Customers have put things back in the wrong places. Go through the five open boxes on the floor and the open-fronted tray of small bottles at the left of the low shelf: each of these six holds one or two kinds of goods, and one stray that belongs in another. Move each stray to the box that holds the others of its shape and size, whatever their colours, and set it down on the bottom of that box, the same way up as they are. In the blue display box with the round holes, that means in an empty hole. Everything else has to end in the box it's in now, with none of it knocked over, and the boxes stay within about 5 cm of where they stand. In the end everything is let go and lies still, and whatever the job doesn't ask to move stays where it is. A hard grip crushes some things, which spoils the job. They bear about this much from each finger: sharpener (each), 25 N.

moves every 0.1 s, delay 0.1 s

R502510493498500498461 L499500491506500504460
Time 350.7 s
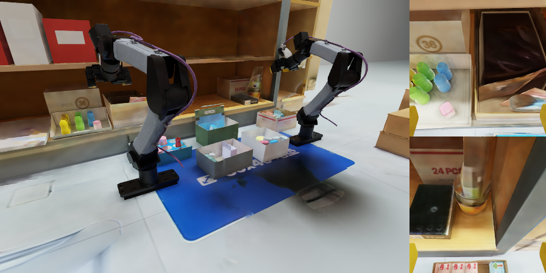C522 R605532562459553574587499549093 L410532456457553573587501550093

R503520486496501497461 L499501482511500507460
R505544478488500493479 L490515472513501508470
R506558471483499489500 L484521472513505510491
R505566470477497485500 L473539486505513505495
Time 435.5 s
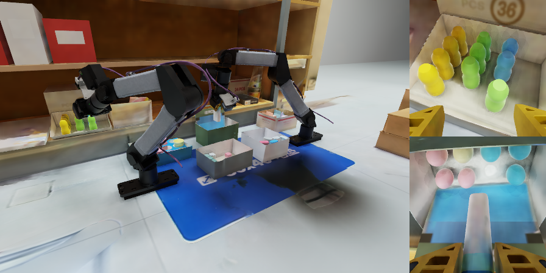C522 R518568493488595528413504450020 L389556444431544558564499577051

R544454474508495511500
R560472471503499507500
R566487470497502505500
R569508474492509501500
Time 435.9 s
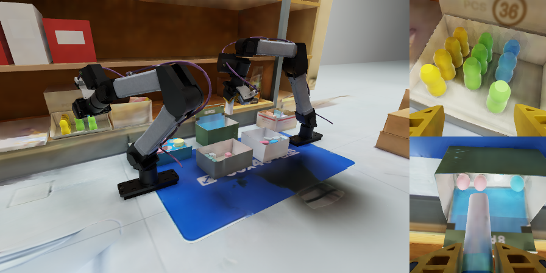C522 R534557484482593532417504444020 L389556444431544557563499577051

R566520475489514499500
R555527475487516500500
R546530474487516501500
R529528478489513502500
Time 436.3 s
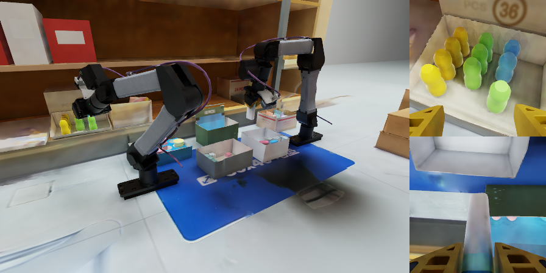C522 R557563479490595531413507451020 L389556444431544557563499577051

R516526483490510503500
R505516487492507504500
R501509489493504505500
R499501489493503505500
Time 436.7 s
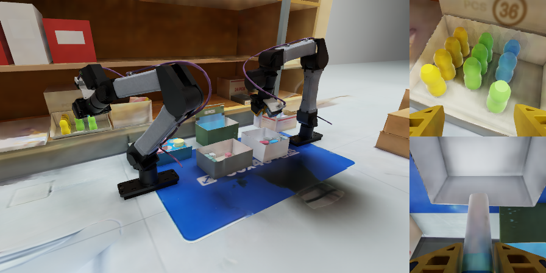C522 R563570477494595529410507458020 L389556444431544557563499577051

R501501490493502504500
R502500491494501503500
R503500491494501503500
R503500493495501502500
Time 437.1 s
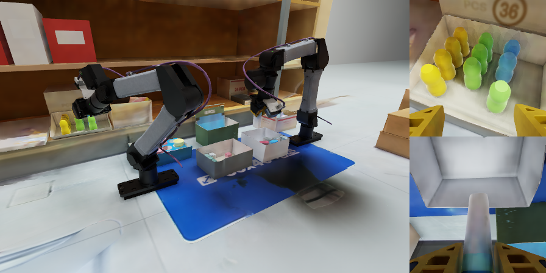C522 R562570476492596527409504459020 L389556444431544557563499577051

R502500495497501501500
R500501497
R500502499
hold
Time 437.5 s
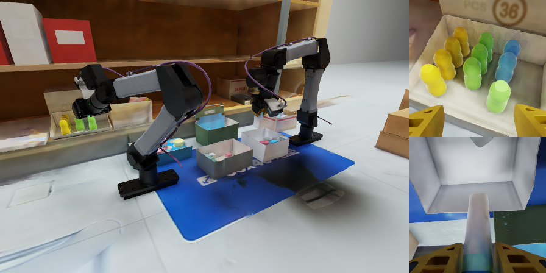C522 R563570474490597523409500460020 L389556444431544557563499577051

hold
hold
hold
R498512496498498500500
R496523492496497500500
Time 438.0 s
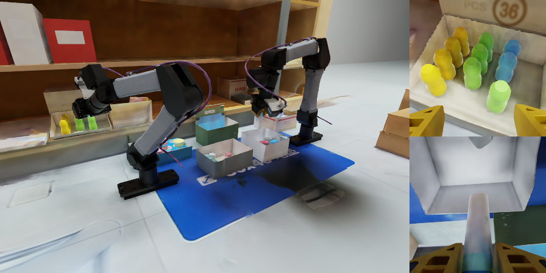C522 R563570474490597523409500460020 L389556444431544557563499577051

R496534491496497500500
R494539491496497501500
R493539493497497501500
R492538494498498502500
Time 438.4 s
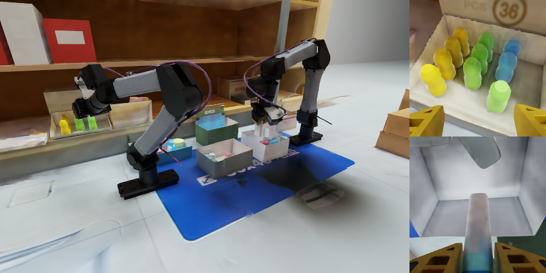C522 R564581473492597521409501460020 L389556444431544557563499577051

R492533495499498502500
R493531496
R494526497
R494523497
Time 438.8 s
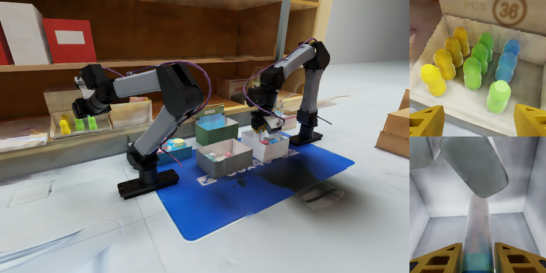C522 R564590473490598520409499459020 L389556444431544557563499577051

R496518498501498499500
R498515499501498498500
R500512500501498497500
R500510500501498497500
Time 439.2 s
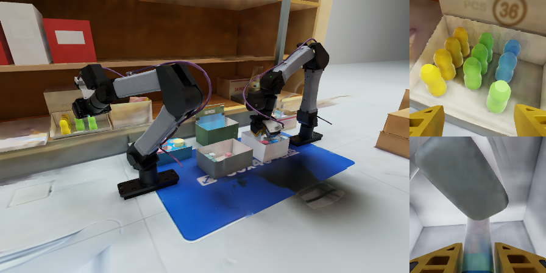C522 R563593473489598519409498459020 L389556444431544557563499577051

R500508500502498497500
R501508501502498497500
R501508501502498497500
R501508501502498497500
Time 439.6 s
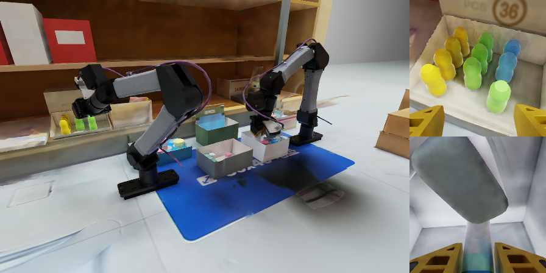C522 R563594473489598519409498459020 L389556444431544557563499577051

R501507501501498497500
R500504500
hold
hold
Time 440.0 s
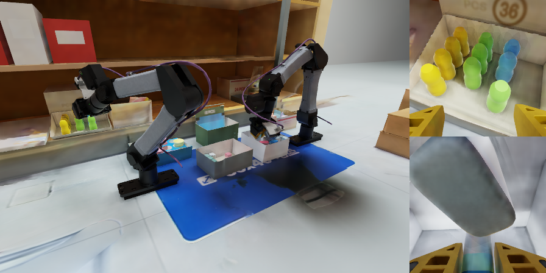C522 R563596473491598520409500458020 L389556444431544557563499577051

hold
R500501500500500500525
R500501500500500500525
R500500500500500500514
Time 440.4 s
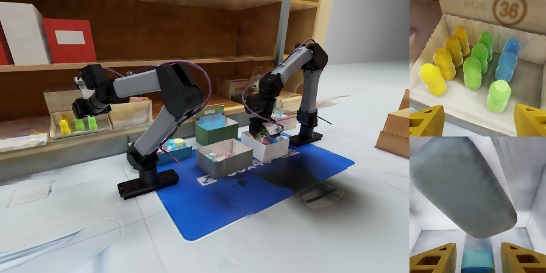C522 R563596473491598520409501457037 L389556444431544557563499577051

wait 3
R502491501
R504484502501500499500
R504476503
R503468502
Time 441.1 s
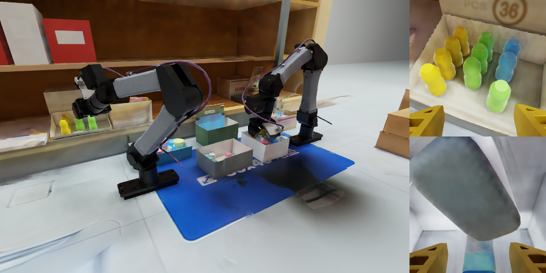C522 R564596473492598521410502457044 L389556444431544557563499577051

R501463503
R503462504499501501500
R512463514499502501500
R519464521498503500500
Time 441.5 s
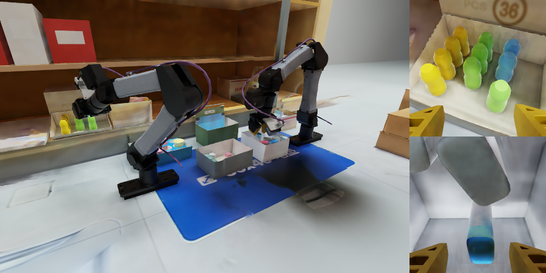C522 R564590473493597521410503457044 L389556444431544557563499577051

R530463536498505500500
R539464547499507499500
R549467559500510497500
R554469565501512496500
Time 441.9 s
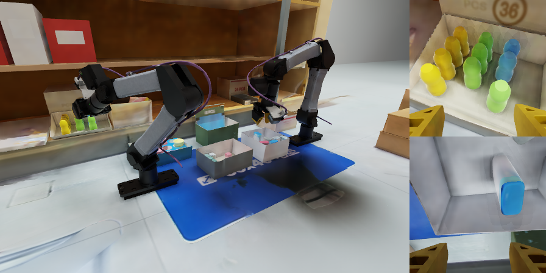C522 R570580483492598519407499464044 L389556444431544557563499577051

R556474567503519497500
R557478566504523497500
R558481563506525497500
R557482562508525496500
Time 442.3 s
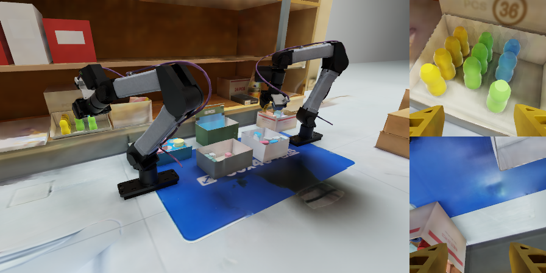C522 R583572504495598520401498488044 L389556444431544557563499577051

R552484554509520496500
R547485549509516496500
R538489536508510496500
R531490527507506496500
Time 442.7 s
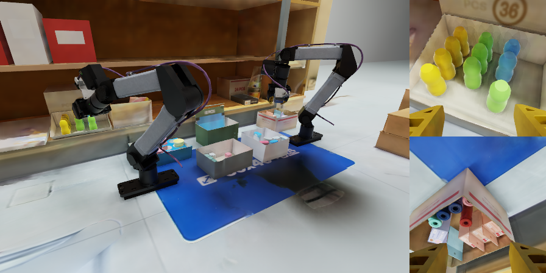C522 R597568522501597524401498515044 L389556444431544557563499577051

R521493515505501496500
R515494508504499497500
R511494504504499497500
R510494503504499498500
